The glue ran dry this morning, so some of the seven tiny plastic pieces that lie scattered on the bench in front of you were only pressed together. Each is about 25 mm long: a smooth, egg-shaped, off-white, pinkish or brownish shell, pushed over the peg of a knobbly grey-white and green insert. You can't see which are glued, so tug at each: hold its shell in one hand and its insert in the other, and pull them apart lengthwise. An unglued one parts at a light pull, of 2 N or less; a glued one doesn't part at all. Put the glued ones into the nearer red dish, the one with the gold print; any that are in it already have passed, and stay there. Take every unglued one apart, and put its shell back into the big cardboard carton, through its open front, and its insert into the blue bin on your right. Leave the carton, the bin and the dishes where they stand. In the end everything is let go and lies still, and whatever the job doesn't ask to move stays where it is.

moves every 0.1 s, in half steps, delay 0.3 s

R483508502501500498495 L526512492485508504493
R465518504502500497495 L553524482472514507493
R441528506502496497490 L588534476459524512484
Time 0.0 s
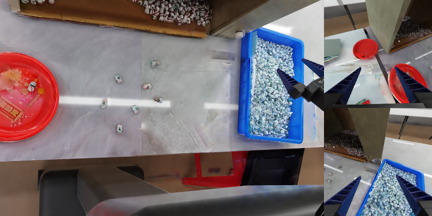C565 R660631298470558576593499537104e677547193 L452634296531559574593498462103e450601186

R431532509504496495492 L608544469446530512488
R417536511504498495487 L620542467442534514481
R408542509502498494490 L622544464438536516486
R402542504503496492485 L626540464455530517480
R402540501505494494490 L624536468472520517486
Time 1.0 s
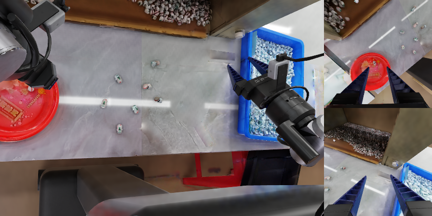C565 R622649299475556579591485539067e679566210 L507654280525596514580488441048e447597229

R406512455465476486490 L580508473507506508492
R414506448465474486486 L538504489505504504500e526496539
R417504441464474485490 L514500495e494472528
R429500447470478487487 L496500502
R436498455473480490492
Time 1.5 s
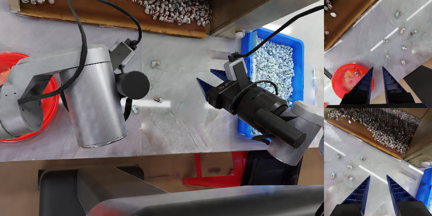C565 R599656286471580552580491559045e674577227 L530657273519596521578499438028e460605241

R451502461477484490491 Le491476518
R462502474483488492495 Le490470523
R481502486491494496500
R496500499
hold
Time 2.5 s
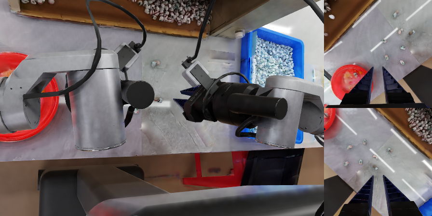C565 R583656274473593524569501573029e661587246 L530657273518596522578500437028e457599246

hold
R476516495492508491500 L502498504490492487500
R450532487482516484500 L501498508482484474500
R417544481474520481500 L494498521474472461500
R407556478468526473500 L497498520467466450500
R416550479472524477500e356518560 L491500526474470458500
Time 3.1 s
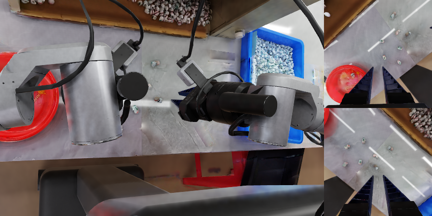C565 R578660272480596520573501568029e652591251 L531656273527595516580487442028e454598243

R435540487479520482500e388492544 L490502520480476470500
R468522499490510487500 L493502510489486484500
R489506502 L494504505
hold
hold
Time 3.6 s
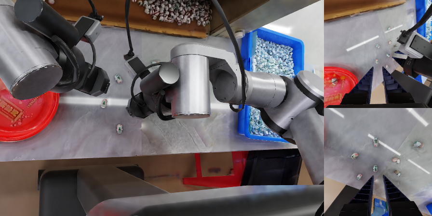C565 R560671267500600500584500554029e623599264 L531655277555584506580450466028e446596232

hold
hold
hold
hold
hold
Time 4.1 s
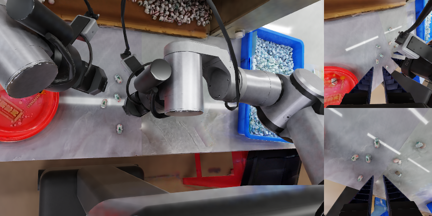C565 R560671268500600500585500553029e619599264 L531656277555584506580450466028e445595230

R474502515500504500500 L484494498492492487500
R448504529500510500500 L469490494483484472500
R437504538500512503500 L457496498479480474500
R439504539502512501500e442470521 L461496499481482476500
R465502524500506500500e466472519 L477498500491490486500
R493500512 L489504502
hold
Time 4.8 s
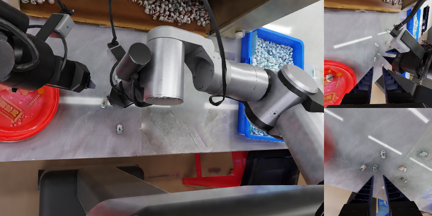C565 R548672273499600499588501547029e611598266 L525653275570571502570431482028e442594223

hold
hold
R502516501
R503530500
R505530496
R501522496
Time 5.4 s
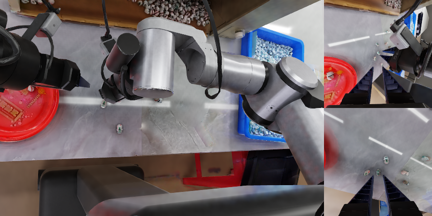C565 R547673275500600500588501547029e608595268 L524654276571570503570430484028e442594221

R498518499e499492504
R500516500e498490506
R504508505501502498471
R502502501500502500471
R498500499500502500485
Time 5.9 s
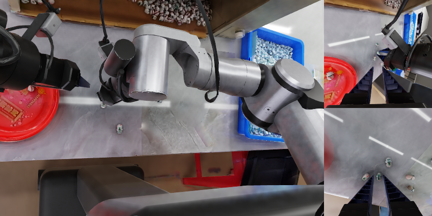C565 R548679275500600500588501547029e607596267 L524654276571570503570430484028e442594221

R498500499500500500488
R498500499500500500488
R500500500500500500488
R504476505
R504452511
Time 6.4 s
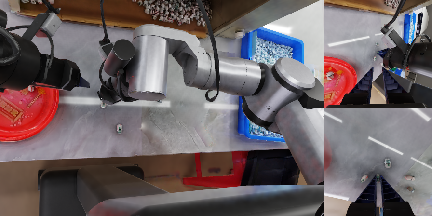C565 R548679275500600500589500546013e609595268 L524654276571570503570430484028e442594221

R503448520496508519490
R503458522493514537490
R508472523487522550490
R501478516483524562490
R508482519482528564490 L525506506495496494500
R508484519482528564490 L550512513490492487500
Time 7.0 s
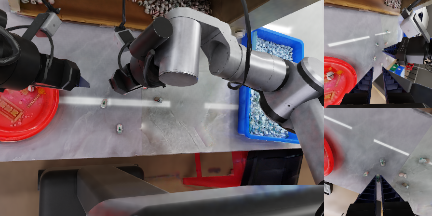C565 R548668279476597495590524537013e623595265 L524654276571570503570430484028e443595221

R509486522483526560490 L579518521487488480500
R512490521482526554490 L592522527485486476500
R510494520485522544490 L582520521487488478500
R511498516488518533490 L566518519489490482500
R504498508494510518490 L536510509493494490500
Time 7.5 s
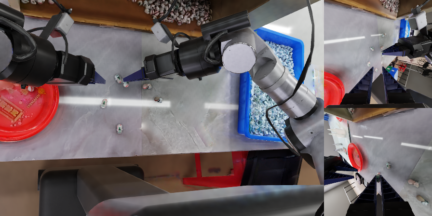C565 R549663284425566492565575512012e645602250 L538657280580560503560420496028e449602224

R505502504498504503490 L512502501
hold
hold
hold
L516508499
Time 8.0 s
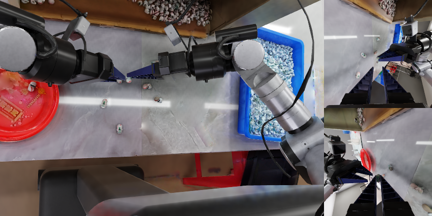C565 R551663286416555495554584503012e647607242 L546659282584554504554416503028e456610226

L531518498
L531518498
L522512501
L516510502
L516508499
L508506499500500500472
L503502500500500500472
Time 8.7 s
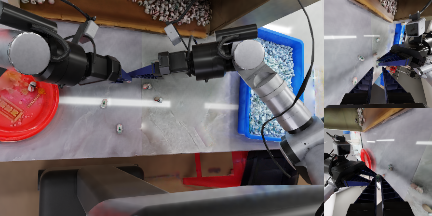C565 R551663286416554495554584503012e647607242 L552663282584554504554416503028e459612227

L500502500502500501486
L500502500500500503488
L500502500499500502488
L498502499500502500488
R499500502 L500502497
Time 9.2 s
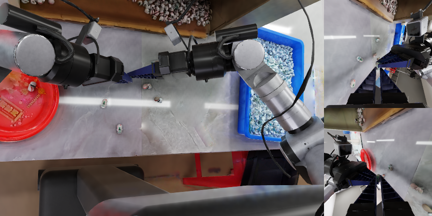C565 R551663286416555495554584503012e647607243 L554663282584554504554416503013e460612228

R499500504 L499502494
R498500506 L500502493
R498500509 L500500490
R498498509 L500500490
R500498510 L502500491
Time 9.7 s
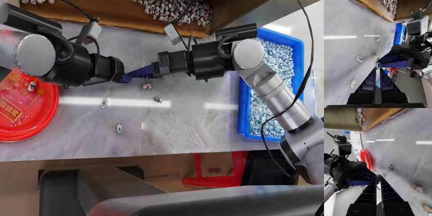C565 R551663286416555495555584503012e646607243 L553663282584554504554416503013e460612228

R500498510 L503500492
R500498510 L502500491
R500498510 L502500491
R500498510 L503500492
R500498510 L502500494
R502498511 L502500494
R503498510 L502500494
R501498508 L502500494
R500498510 L502500494
R500498510 L502500494
R501498508 L502500494
R501498506 L502500497
R500498503 L502500501
R502500501502502501514
R501500498502502501514 L500500503
R513496500501500498511 L501500506
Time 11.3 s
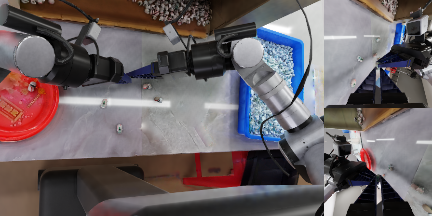C565 R550663286416555494554584503012e646607243 L553663282584554504554416503013e460612227

R525498496500496493500 L501496508
R514508498508486473500 L481484506
R495520496515474454500 L458474503
R485520494518466446500 L425476497505506514490
R485522494519466442500 L407480488508516526490
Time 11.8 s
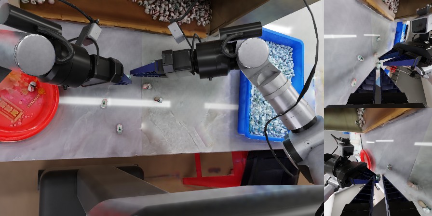C565 R553663288421562495561579507025e645604247 L552663281584554502554416503013e458610227

R485522496520466440500 L394482485512522534490
R485524496520464440500 L389484482511526538490
R491524498519468444500 L386488480512528541490
R494522501517472448500e380482530 L387490481513528540490
R499518502513478455500e396488515 L396518482513528540490
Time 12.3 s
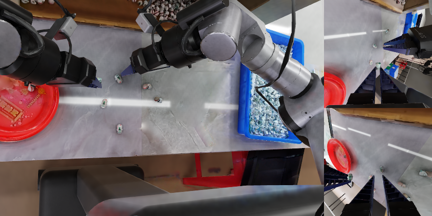C565 R549668288466594492585535540025e628594265 L527659275568573493572431489013e447599227

R497514500511482466500 L406546485513528540490
R506510502507492480500 L440564487508524533490
R507506500502498494500 L466570495507520528490
R512504501 L484556501506514519490
R508504499 L489538502505510514490e516526505
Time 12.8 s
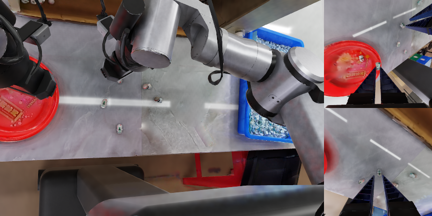C565 R546671288498600500582501557025e605589271 L501668269535593487586463464013e441589229

R507504498 L495516506502504507514e510516500
R505504496e498492503 L504504505502500501514
R504504498e498492503 L503498510503498500511
L504498508
L504498508
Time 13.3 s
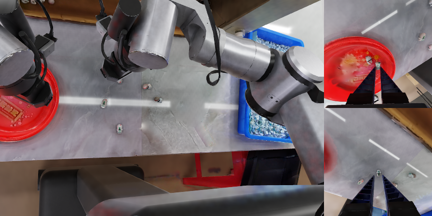C565 R547672288499600500582501557025e605589271 L498677268522597487586474456024e444594230

L504498508
L504498505
L502498504
hold
hold
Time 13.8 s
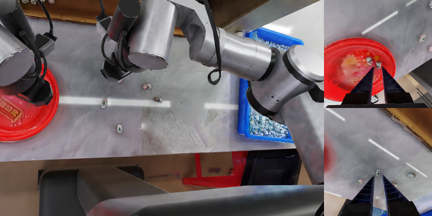C565 R548672288500600500582500557025e605588271 L498677269523597488586474456026e444594231

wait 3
R501514498
R501530498500498500500
R502530497
R502522497
R501518498
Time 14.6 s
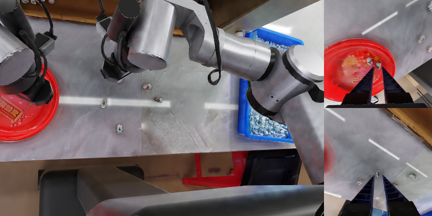C565 R547675288499600500582500557025e604589271 L498676269523597488586474456026e444594231

R501516498
R501510498498498499475
R501504498500498500475
R500502497500500500488
R498502499500500500489
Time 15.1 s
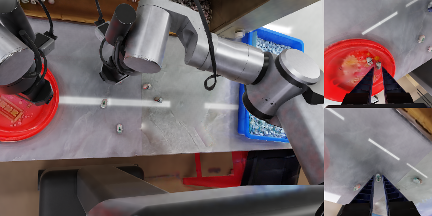C565 R548679288500600500581500558012e604591270 L498676269523597488586474456026e444594231

R500502500500500500489
R501502498500500500489
R504476498
R508450496
R507448498493510520490 L513474502498494489500
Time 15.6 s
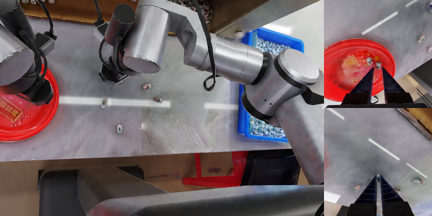C565 R548679288500600500581500558011e606591270 L498676269523597488586474456026e444593230

R504460495486520539490 L525448506497486478500
R507474498482530551490 L554438518494476468500
R499478494480532560490 L585438523491470458500
R504482495479534562490 L610460532490468453500
R504482495479534562490 L621482535489466452500
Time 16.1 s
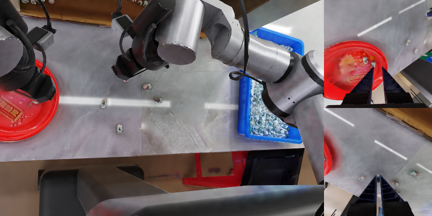C565 R549669287475597493585526546011e621592267 L505667270539591488585459466026e444594229

R505484496479534559490 L622490534489466452500
R508486499479532554490 L618492533489468454500
R509490502483526542490 L594494525489474464500e554562481
R509494502486522532490 L571496518492480471500e547550480
R503496502492512517490 L534500511496488485500
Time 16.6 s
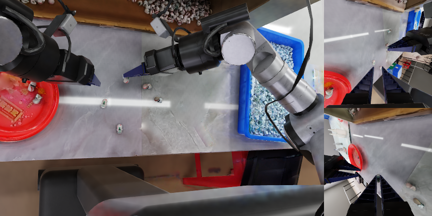C565 R549663286425566492565575513011e644601251 L538660280577564499564423494026e451604227

L507504500
R498496503
hold
hold
hold
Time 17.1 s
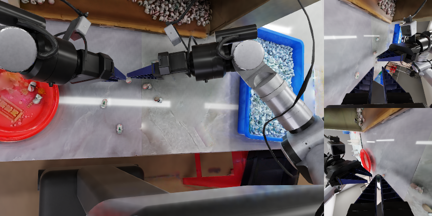C565 R550663286416554495554584503011e647606243 L547659282584554504554416503026e459612224

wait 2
L513510502
L527518500
L528516499
L520512500
L516510502
L516508499
L510504500500500500474
L504500501500500500474
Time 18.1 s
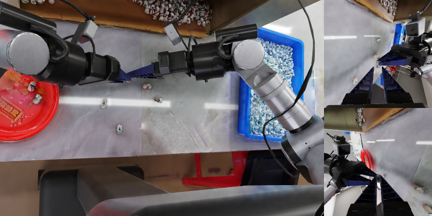C565 R550663286416554496554584503011e647606243 L552663282584554504554416503026e462614225

L500500500499502502488
L500500500499502502488
L500502500500500500488
L500502497
R500500503 L501500496
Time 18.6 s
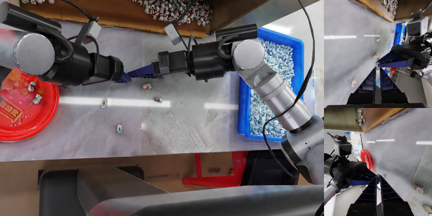C565 R550663286416554496554584503011e647606243 L553663282584554504554416503013e463615226

R498500506 L500500493
R498500509 L500500490
R501500506 L500500493
hold
hold
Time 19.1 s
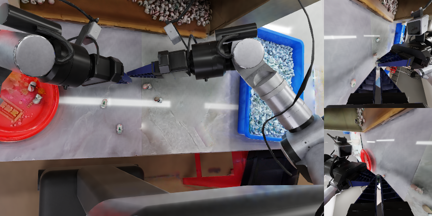C565 R550663287416554495554584503011e646606243 L553663281584554504554416503013e462615225

hold
R501500506 L501500496
R500500510 L500500493
R522488511 L481490496
R547478510 L463478503
R584480505502500487490 L464486548511500518490
R606488492503500472490 L473500587520502537490
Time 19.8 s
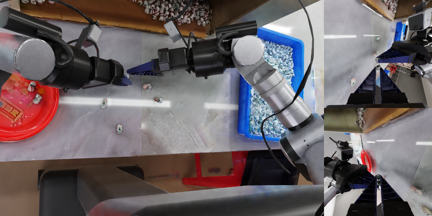C565 R552661288416554495554584503011e648604244 L552663280584554504554416503013e462614227

R620492487502500464490 L485500611527504545490
R624494480501498461490 L484508618527502550490
R628494483504498461490e552444474 L487508618527502550490
R626492484504500461490e545448473 L490506617526504549490
R626494482501500461490 L490512617525502551490
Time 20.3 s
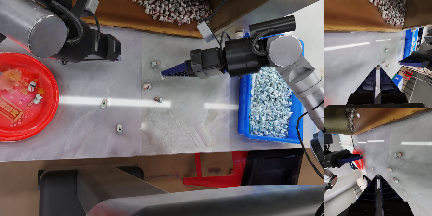C565 R580658287432573496573568503011e661592241 L543663302562577515579439491013e463607241

R628494483501500461490 L487514618525502551490
R629494481501500461490 L489526594521502546490
R629494481501500461490 L489538574519500539490e580496533
R629494481503500460490 L495540546512500527490e564506515
R629494481503500460490 L498534526507500518490
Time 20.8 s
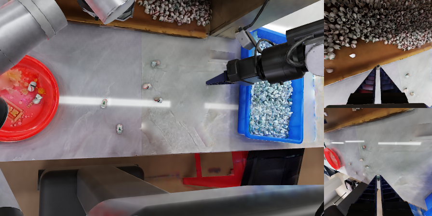C565 R614656283462592498592538505011e672577234 L539667332523591535597484480013e479600260

R628498478501500461490e514466475 L498518513503500510514
R628502478500500460490e511474476 L500506503500500503514
R627506480500500460490 L502500501500500500511
R627510480501500461490
R604534481501502466490 L512478484498514503500
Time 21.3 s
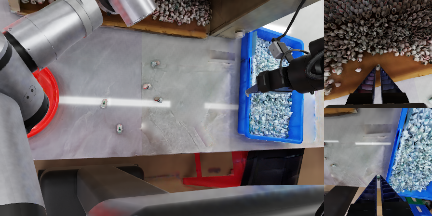C565 R648655279498600500600502505011e676566229 L538674339509591541598500479024e490599264

R579556484500502470490 L520456470492528507500
R546556485498500479490 L537460440489544512500
R528542489499500484490 L550476413486554515500
R514522495500500493515 L561496391482560517500
R504508495498502499515 L562506387484564518500
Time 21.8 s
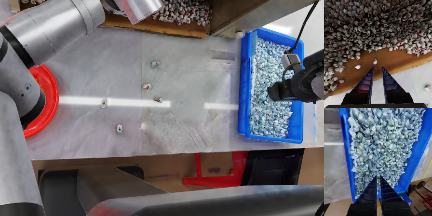C565 R673664276527596502596472505011e677566227 L542668332511593534592503461026e490598265

R502502497500502500512 L566512382482564517500
L564512383482564517500
R487476500500500510500 L562512389482562517500
R472452501499500522500 L559512391484560518500
R462454507500500523500 L545508416488546513500
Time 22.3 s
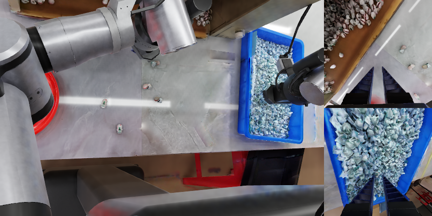C565 R674667275530595502595470505025e677568227 L558670302509599512555505416026e497597266

R453470503500500523500 L533506435490536510500
R470488500500498513500 L514504468495518506500
R494496501e501508496 L506502489e508488506
Re500512497 Le501488508
L496500505
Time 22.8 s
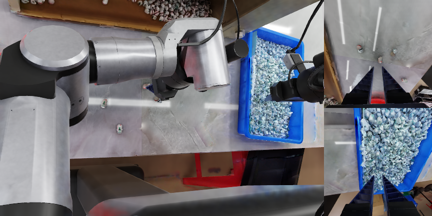C565 R665658276513599501599487505025e678561225 L569672282501600500519499402026e509597266

hold
hold
hold
hold
hold
